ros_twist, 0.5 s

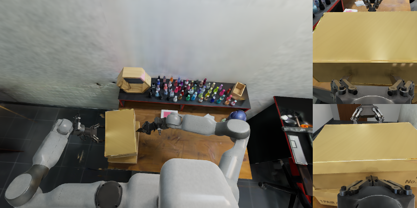R 372 194 205, -13 80 -59, 99 16 0, 0. L 338 404 201, 12 -68 -72, -98 -19 1, 89. Camera 66 54 1296, 44 1 -90, 6 -100 2

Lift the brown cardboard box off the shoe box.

right_twist: {linear: {x: -0.039, y: -0.169, z: 0.002}, angular: {x: -0.01, y: 0.00, z: -0.05}}
right_gripper: {position: 0.000}
left_twist: {linear: {x: -0.033, y: -0.170, z: 0.003}, angular: {x: 0.00, y: -0.01, z: -0.05}}
left_gripper: {position: 0.089}
